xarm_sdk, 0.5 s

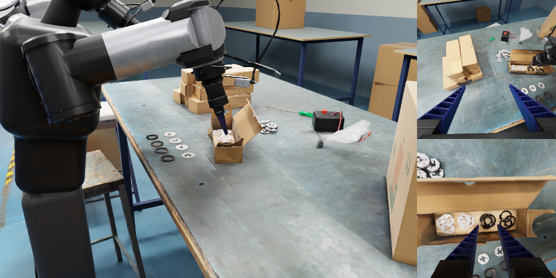R 429 -24 65, 29 -18 -94, -36 -93 7, 45. L 340 323 258, 78 -21 -59, -26 -97 -1, 103. Camera -2 -926 439, 36 86 -38, 92 -39 -1
right.set_servo_cartesian([429.3, -24.0, 65.1, 175.6, -19.8, -19.5])
right.set_gripper_position(370)
left.set_servo_cartesian([340.3, 322.8, 258.4, -179.2, -53.8, -15.8])
left.set_gripper_position(850)

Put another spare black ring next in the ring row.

right.set_servo_cartesian([431.1, -24.2, 30.7, 175.8, -20.0, -19.5])
right.set_gripper_position(368)
